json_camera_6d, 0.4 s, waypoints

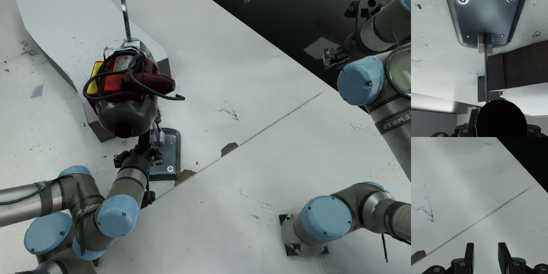R 373 -212 727, -3 7 100, 100 -3 3, 30. L -192 35 776, -6 -40 91, -100 7 -4, 38. Camera 925, -1 -55 -84
{"right": {"position": [0.373, -0.212, 0.727], "rotation": [-0.036, -0.997, 0.067, 0.999, -0.034, 0.032], "gripper": 0.030}, "left": {"position": [-0.192, 0.035, 0.776], "rotation": [0.045, 0.913, 0.406, -0.997, 0.066, -0.038], "gripper": 0.038}}

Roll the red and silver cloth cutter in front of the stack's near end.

{"right": {"position": [0.373, -0.212, 0.727], "rotation": [-0.036, -0.997, 0.067, 0.999, -0.034, 0.032], "gripper": 0.029}, "left": {"position": [-0.204, 0.038, 0.773], "rotation": [0.048, 0.913, 0.406, -0.998, 0.063, -0.026], "gripper": 0.028}}
